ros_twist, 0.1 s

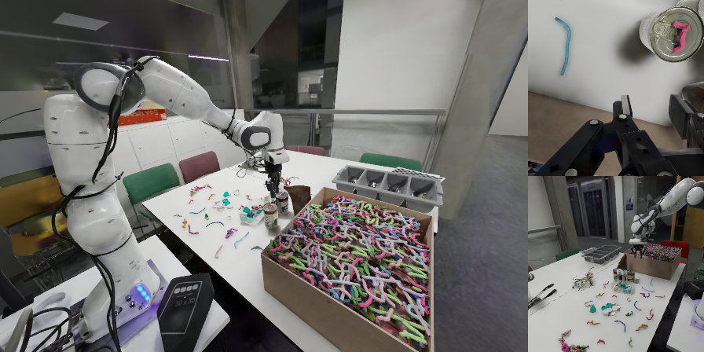R 550 -188 231, 1 0 -100, 94 33 1, 39. Camera 6 -647 641, 66 63 -41, 66 -74 -7

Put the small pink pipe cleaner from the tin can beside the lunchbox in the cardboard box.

twist: {linear: {x: 0.077, y: 0.124, z: -0.081}, angular: {x: 0.01, y: -0.02, z: -0.26}}
gripper: {position: 0.038}
